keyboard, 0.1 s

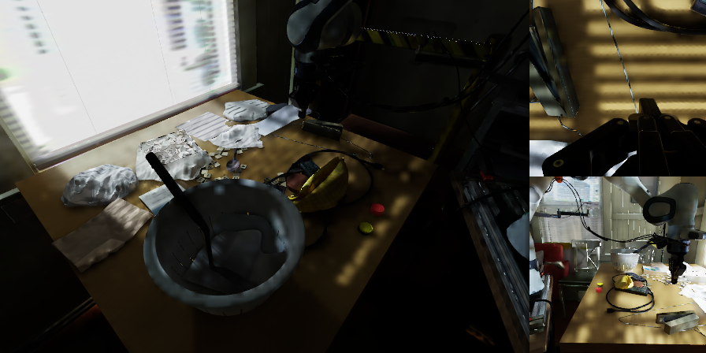R 121 405 787, -2 100 0, -68 -1 -73, 2. Camera 520, 0 65 76, 100 0 0

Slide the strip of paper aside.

> a7 f14 w13 x2
